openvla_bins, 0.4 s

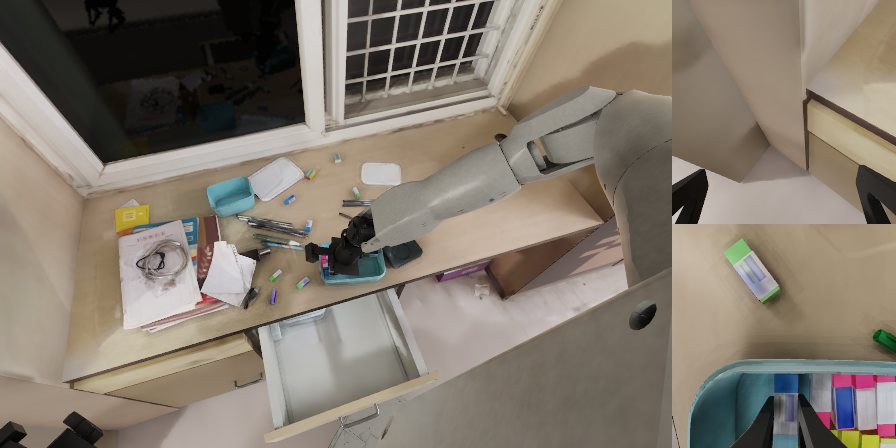R -9 127 915, -37 52 77, -9 -84 53, 14. L -515 392 593, -70 -1 72, 57 -62 54, 89. Base. Head -57 58. Camera 866, 0 -54 -84

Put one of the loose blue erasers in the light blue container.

129 130 128 127 127 126 83 128 128 128 128 128 128 252 128 128 128 128 128
